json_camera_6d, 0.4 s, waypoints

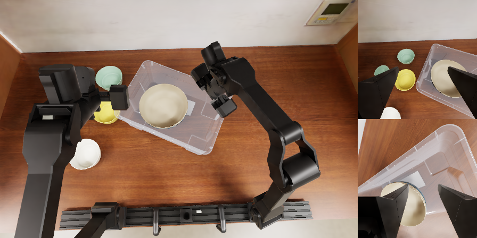R 106 -87 707, -11 10 99, 58 82 -2, 50. L -222 -87 549, -2 -49 87, 100 0 2, 85. Camera 794, 0 -36 -93
{"right": {"position": [0.106, -0.087, 0.707], "rotation": [0.810, -0.569, 0.145, 0.577, 0.816, -0.019], "gripper": 0.050}, "left": {"position": [-0.222, -0.087, 0.549], "rotation": [0.013, -0.874, -0.486, 1.000, 0.003, 0.021], "gripper": 0.085}}

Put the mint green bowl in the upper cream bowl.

{"right": {"position": [0.277, -0.131, 0.686], "rotation": [0.974, -0.226, 0.011, 0.226, 0.971, -0.079], "gripper": 0.049}, "left": {"position": [-0.222, -0.087, 0.549], "rotation": [0.013, -0.874, -0.486, 1.000, 0.004, 0.021], "gripper": 0.085}}
